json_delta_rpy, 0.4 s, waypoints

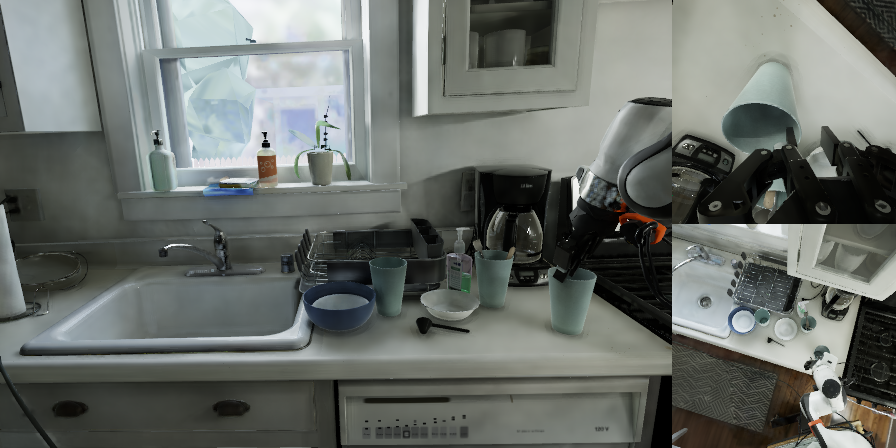R 514 -106 146, 39 -8 -92, -5 99 -11, 32. Camera 55 666 439, 85 -47 -22, -49 -87 -4

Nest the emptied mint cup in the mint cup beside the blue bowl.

{"arm": {"position": {"x": 12.4, "y": -5.6, "z": -17.9}, "rotation": {"roll": -0.9, "pitch": 0.8, "yaw": 0.3}}}
